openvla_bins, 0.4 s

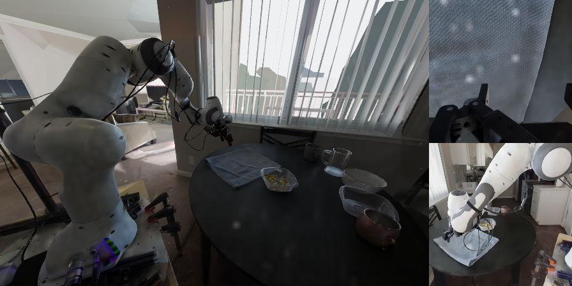R 87 3 1001, 31 77 56, -53 -35 77, 87. Camera 530, 1 -91 -40

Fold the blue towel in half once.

126 144 161 127 128 127 144
